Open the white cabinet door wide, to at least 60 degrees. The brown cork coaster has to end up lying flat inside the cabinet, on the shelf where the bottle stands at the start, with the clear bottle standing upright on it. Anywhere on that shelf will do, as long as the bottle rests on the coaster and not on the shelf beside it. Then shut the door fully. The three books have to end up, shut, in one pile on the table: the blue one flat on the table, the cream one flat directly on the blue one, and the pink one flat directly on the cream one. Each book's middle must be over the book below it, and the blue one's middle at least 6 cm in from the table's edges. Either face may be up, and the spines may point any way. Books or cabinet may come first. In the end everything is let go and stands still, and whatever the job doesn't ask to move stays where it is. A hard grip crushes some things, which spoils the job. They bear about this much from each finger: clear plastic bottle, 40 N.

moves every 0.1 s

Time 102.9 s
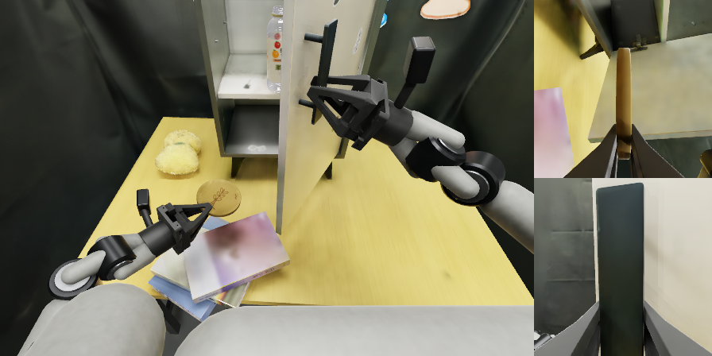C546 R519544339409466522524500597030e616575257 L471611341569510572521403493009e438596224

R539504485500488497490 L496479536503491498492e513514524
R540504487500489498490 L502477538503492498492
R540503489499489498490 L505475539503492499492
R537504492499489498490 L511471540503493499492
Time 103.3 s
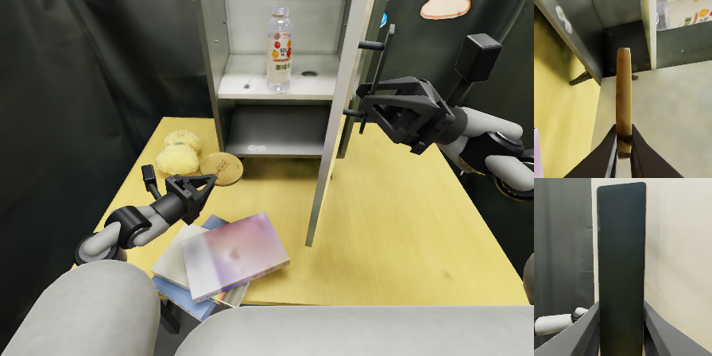C546 R535544333405469505505499600030e622566250 L474602355561506579519402493009e441601235

R534503494499491498490 L516468541503493499492
R528502496499493498490 L523464542503494500492
R523502497499494499490 L528460543503495500492
R516502499499496500490 L530459541502496500492e499491546
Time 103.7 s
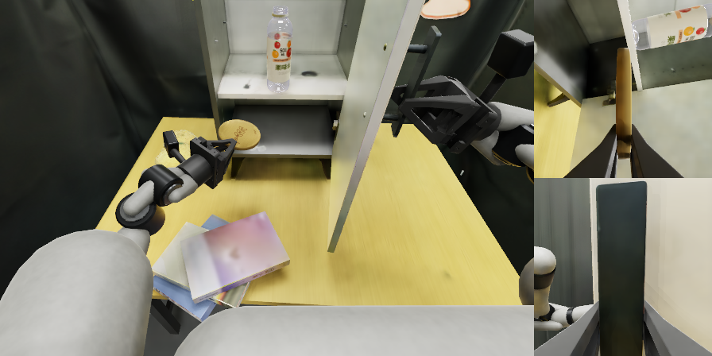C546 R546544331405471495495499600030e622566248 L485589371556504583519402492009e444601250

R512501500499497500490 L530461539502496500492e495486546
R506501500 L525469531501497501492
R503501501 L521473526
L513482518e480474526
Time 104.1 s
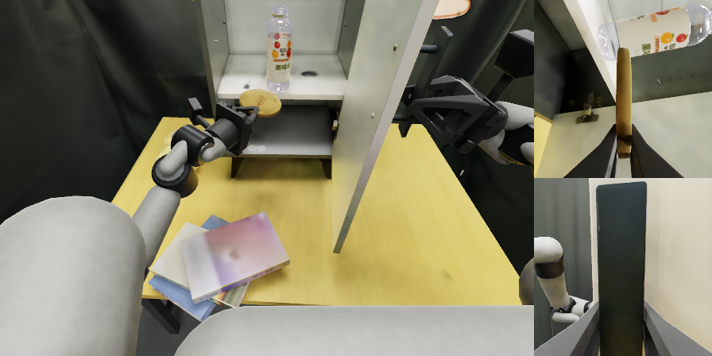C546 R548544331405470493493499600030e622566248 L497578382554503584518402492009e441596265

L507488512e482477518
L499494507
L498499504
L498499502
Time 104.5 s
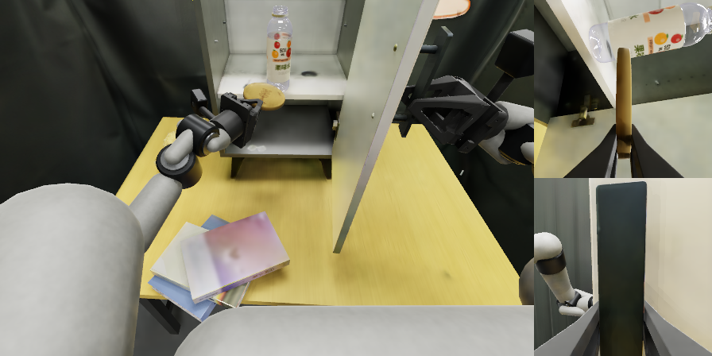C546 R548544331405470493493499600030e622566248 L498576384553504584520402492009e437591269

L498500502
L498500502
L498500502
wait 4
L507500502500499499492
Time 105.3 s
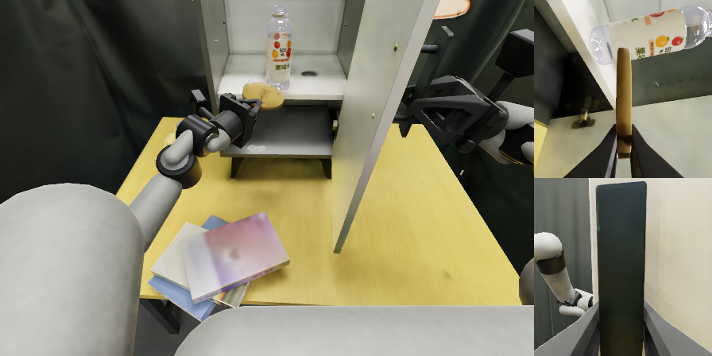C546 R548544331405470493493499600030e622566248 L498576384553504585519402492009e437591269

L514501503501498498492
L530502506503497496492e511500511
L540500510505495494492e519501516
L548499514505495493492
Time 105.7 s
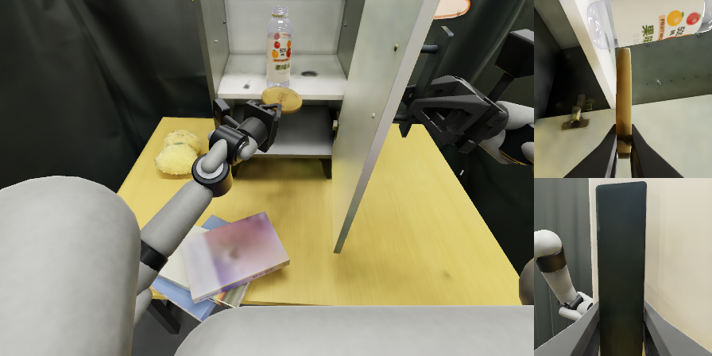C546 R548544331405470493493499600030e622566248 L511580387548498588514401491009e444592274

L549496518505495492492
L546495519503496493492
L540494520502496494492
L531492522501496496492e529491524
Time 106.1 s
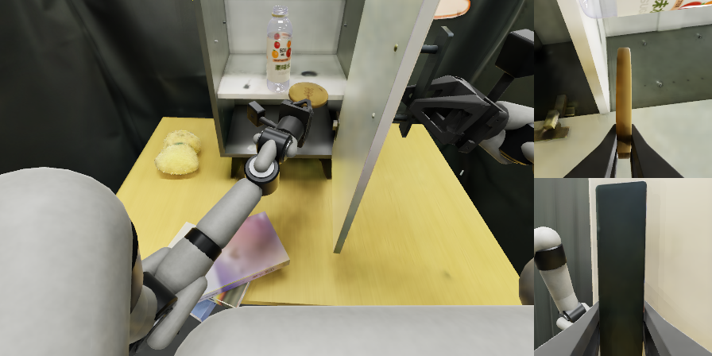C546 R548544331405470493493499600030e622566248 L526581394543493590507401489009e458595281

L527492522499496497492e525487525
L521491523497496497492
L516491524496496497492
L511493525494495498492
